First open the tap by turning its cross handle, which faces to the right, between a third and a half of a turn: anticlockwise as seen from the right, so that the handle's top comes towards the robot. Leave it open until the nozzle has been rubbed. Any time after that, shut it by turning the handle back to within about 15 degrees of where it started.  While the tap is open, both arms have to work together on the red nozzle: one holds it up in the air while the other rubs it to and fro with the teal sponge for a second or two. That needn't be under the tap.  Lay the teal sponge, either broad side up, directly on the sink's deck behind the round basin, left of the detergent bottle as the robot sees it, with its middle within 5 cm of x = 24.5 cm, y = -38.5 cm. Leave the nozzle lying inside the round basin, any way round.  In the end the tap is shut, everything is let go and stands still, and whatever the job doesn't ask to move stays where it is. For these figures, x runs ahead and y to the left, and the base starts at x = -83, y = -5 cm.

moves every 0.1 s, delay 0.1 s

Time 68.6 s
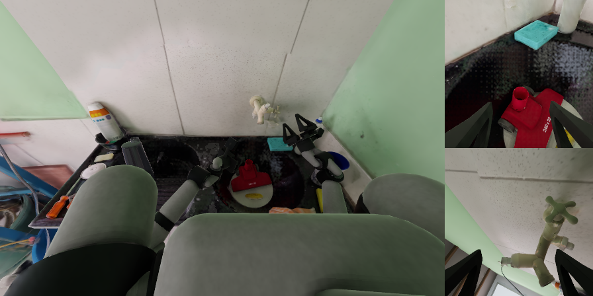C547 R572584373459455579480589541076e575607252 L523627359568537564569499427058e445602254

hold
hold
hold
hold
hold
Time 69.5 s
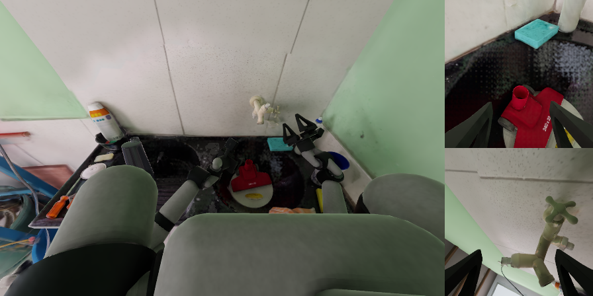C547 R572584373459455579480589541076e575607252 L522628359568537564569499428058e445602254

hold
hold
hold
hold
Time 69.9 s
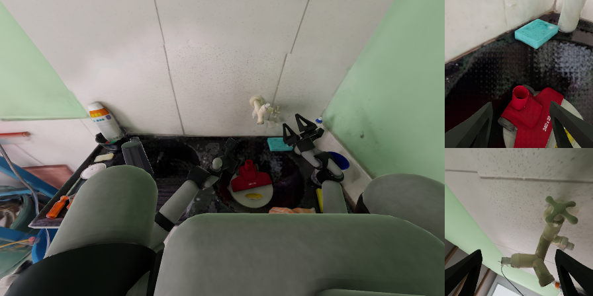C547 R572584373459455579480589541076e575607252 L522628359568537564569499428058e445602254

hold
hold
hold
hold
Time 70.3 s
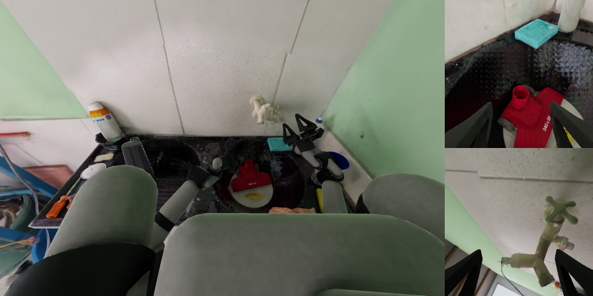C547 R572584373459455579480589541076e575607252 L522628359568537564569499428058e445602254

done
